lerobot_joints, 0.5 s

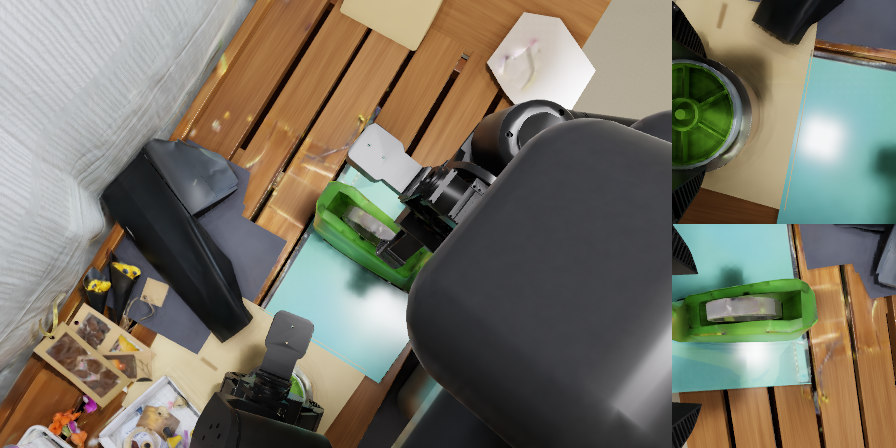R joints 21 -22 23 -130 -88 59 -84, 187 -117 170, 21 -2 -98, -1 -100 2, 94. L joints -7 46 -63 -121 -7 73 -27, 191 171 58, 3 -10 -99, -96 -27 0, 84. Camera 149 90 1193, 10 -14 -99, -80 -60 0
{"right_j1.pos": 21.1, "right_j2.pos": -21.9, "right_j3.pos": 22.9, "right_j4.pos": -129.7, "right_j5.pos": -88.0, "right_j6.pos": 58.9, "right_j7.pos": -84.5, "right_grip.pos": 100, "left_j1.pos": -7.0, "left_j2.pos": 46.1, "left_j3.pos": -63.1, "left_j4.pos": -121.4, "left_j5.pos": -6.7, "left_j6.pos": 72.7, "left_j7.pos": -27.1, "left_grip.pos": 89}

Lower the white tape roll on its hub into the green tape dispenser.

{"right_j1.pos": 21.1, "right_j2.pos": -21.9, "right_j3.pos": 22.9, "right_j4.pos": -129.7, "right_j5.pos": -88.0, "right_j6.pos": 58.9, "right_j7.pos": -84.5, "right_grip.pos": 100, "left_j1.pos": -7.4, "left_j2.pos": 49.1, "left_j3.pos": -62.4, "left_j4.pos": -129.4, "left_j5.pos": -6.6, "left_j6.pos": 78.2, "left_j7.pos": -29.0, "left_grip.pos": 46}
